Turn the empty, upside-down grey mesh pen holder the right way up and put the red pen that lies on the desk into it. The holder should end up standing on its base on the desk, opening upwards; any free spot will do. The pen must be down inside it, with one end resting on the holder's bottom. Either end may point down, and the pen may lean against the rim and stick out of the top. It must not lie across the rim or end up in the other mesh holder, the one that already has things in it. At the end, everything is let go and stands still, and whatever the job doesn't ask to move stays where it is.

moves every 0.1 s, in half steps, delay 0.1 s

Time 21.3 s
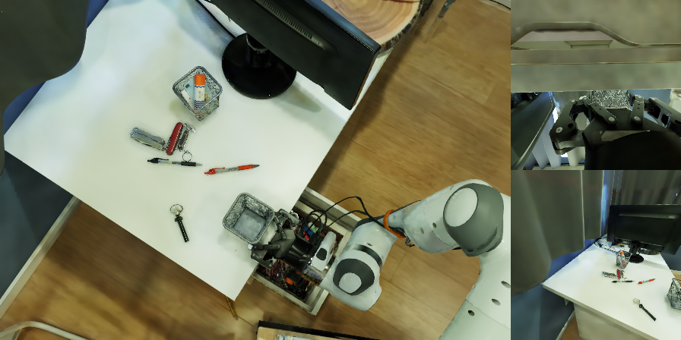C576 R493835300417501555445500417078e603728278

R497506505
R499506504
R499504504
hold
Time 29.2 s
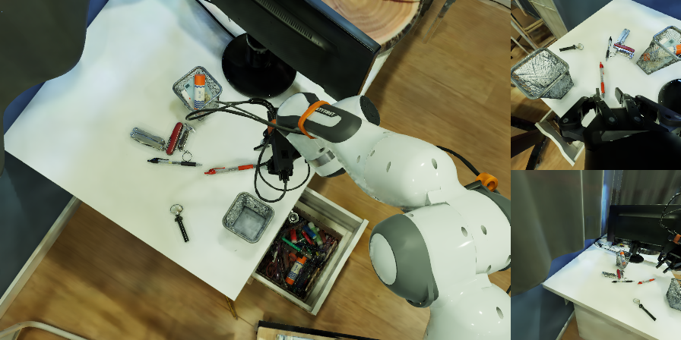C576 R501825338437577494488499599042e564686269

R487510496
R487508496
R489504496
R491500498
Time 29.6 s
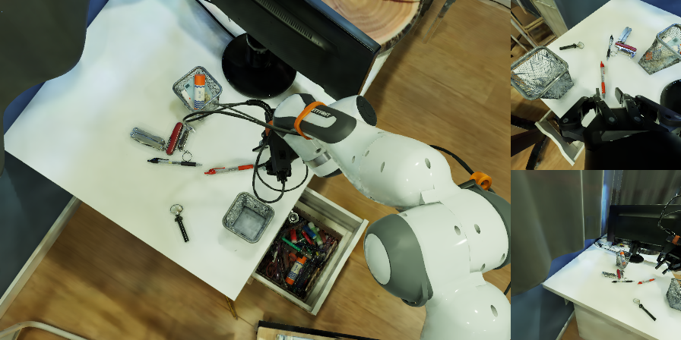C576 R500826337437577493488499599042e563687270

R496496499
R500496500
hold
hold
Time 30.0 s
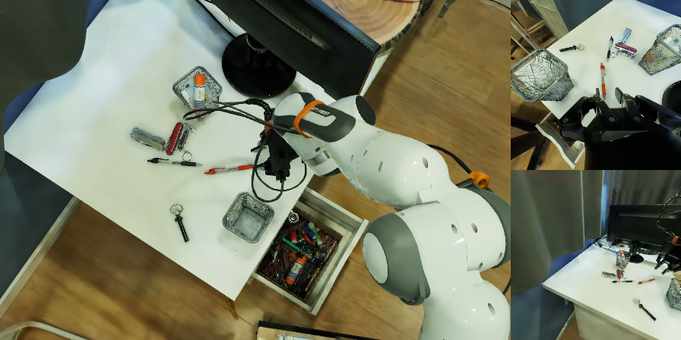C576 R499827337436577492488500599042e562687270

hold
R489522498
R479544498
R479546498
R476554500
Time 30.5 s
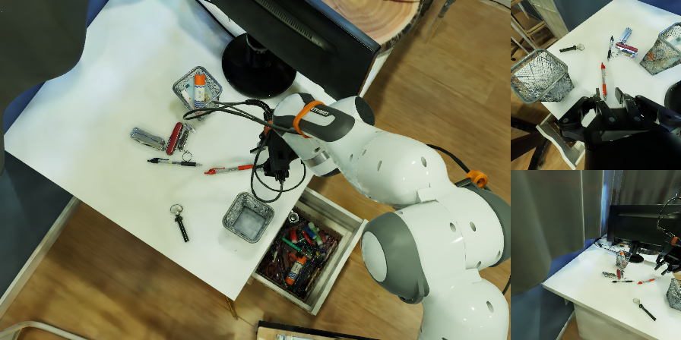C576 R498828336436576491488501599042e562688271

R477554506
R479552510506498497500
R480546512508498497500
R486534511508498497500
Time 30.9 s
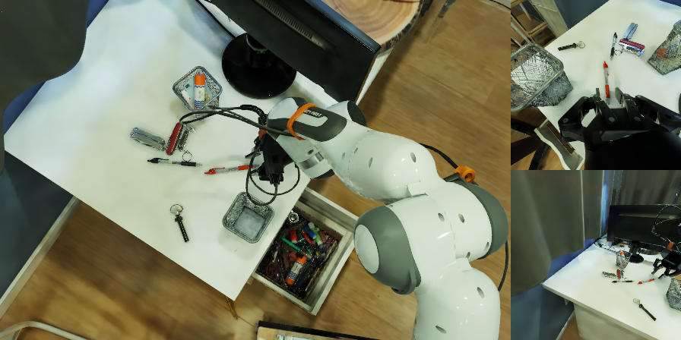C576 R495835335435576490488503599042e561693274

R490530510508500497500
R492526510508500499500
R492526510508500499500
R492526510506500499500
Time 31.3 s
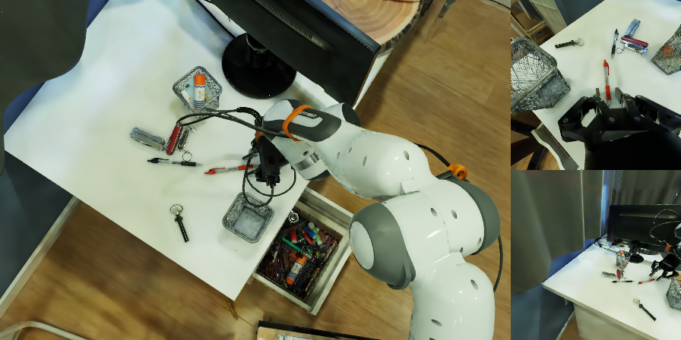C576 R493838335435576490487503599042e560696275

R494522509506500497500
R494522509508500497500
R493522507508500497500
R495518507508500497500
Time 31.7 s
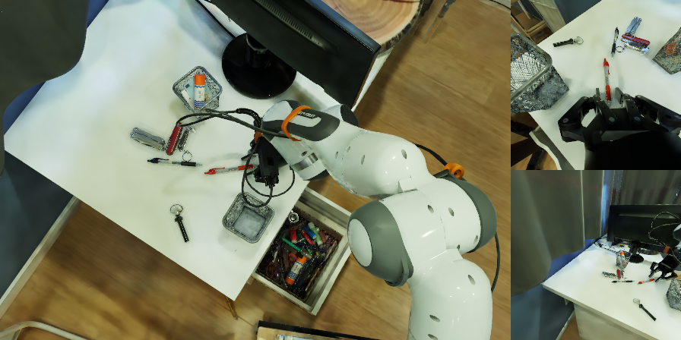C576 R492841336435575489487503599042e559698276

R495514507508500497500
R498510509508500497500
R498508509506500497500
R498508509506500499500
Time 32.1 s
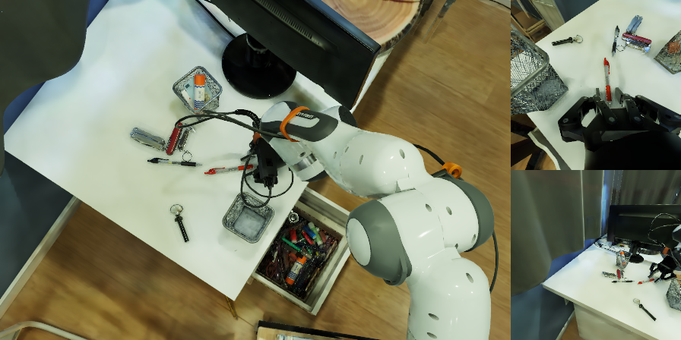C576 R492842336435576490487503599042e559699277

R499508506506500497500
R499508504
R498504502
hold
